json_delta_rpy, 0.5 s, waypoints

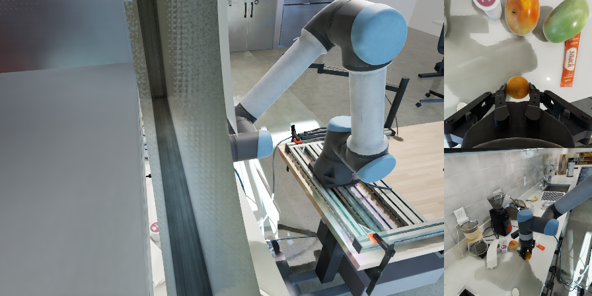R 496 137 58, -1 0 -100, -30 -95 0, 45. Camera 631 762 774, -19 -79 -58, -97 24 0

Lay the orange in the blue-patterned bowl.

{"arm": {"position": {"x": 35.3, "y": -167.9, "z": 100.7}, "rotation": {"roll": 1.2, "pitch": -4.0, "yaw": -10.5}, "grip": 0.29}}
